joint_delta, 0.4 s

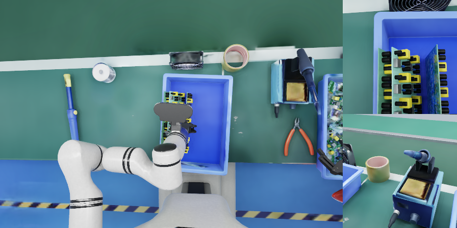R joints -19 103 -22 -100 -93 -110 119, 227 -411 169, 73 32 -60, 38 -92 -2, 62. L joints -71 -100 122 101 118 102 -261, 303 33 105, 19 -6 -98, -10 -99 5, 2. Camera 355 -11 865, -2 12 -99, -2 -99 -12

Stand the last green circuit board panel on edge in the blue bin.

L502496501499505504495514
